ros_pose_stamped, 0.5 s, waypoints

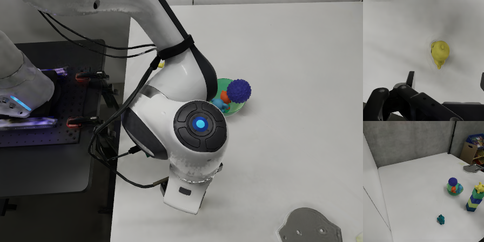R 492 -332 186, -1 1 -100, 92 39 0, 88. Camera 461 -462 789, 3 46 -89, 100 -6 0
pose: {position: {x: 0.4915, y: -0.3319, z: 0.1862}, orientation: {x: -0.553, y: -0.833, z: -0.001, w: 0.004}}
gripper: {position: 0.0879}

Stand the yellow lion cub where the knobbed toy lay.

finished: true
